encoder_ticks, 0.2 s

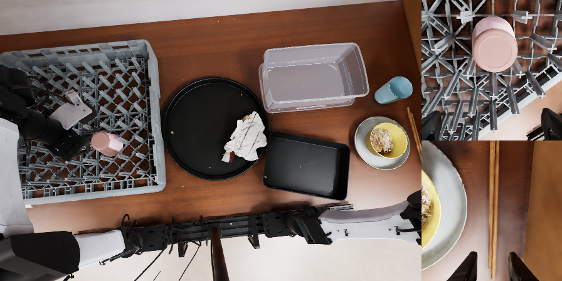R joints -69 115 93 -46 -7 -69, 187 -684 129, 25 -30 -92, 0 -95 31, 25. L joints 18 98 90 -82 0 61, 291 340 194, -1 0 -100, -70 -71 1, 77. Camera 143 3 778, 18 -2 -98, -11 -99 0
1259,3356,3106,1524,1967,1260,25,2249,3164,3068,1113,2044,2740,77

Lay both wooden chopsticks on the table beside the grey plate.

done
